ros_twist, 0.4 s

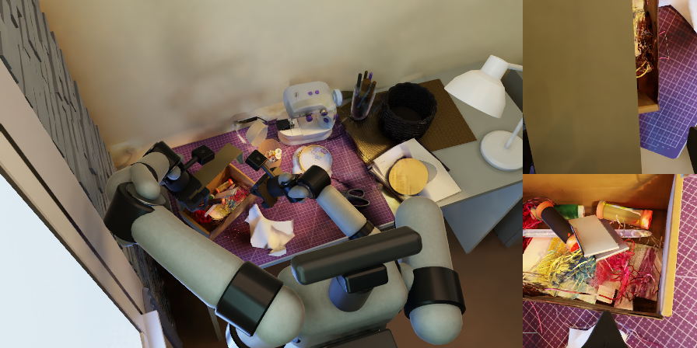R 437 40 88, 41 54 -74, 64 -74 -19, 0. L 423 204 168, 0 -26 -96, -86 -49 14, 89. Camera -209 193 1293, 50 -13 -86, -26 -96 0

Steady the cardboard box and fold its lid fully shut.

right_twist: {linear: {x: -0.017, y: -0.225, z: 0.069}, angular: {x: -0.60, y: 0.11, z: 0.45}}
right_gripper: {position: 0.018}
left_twist: {linear: {x: -0.047, y: -0.030, z: -0.025}, angular: {x: 0.03, y: 0.07, z: -0.01}}
left_gripper: {position: 0.089}
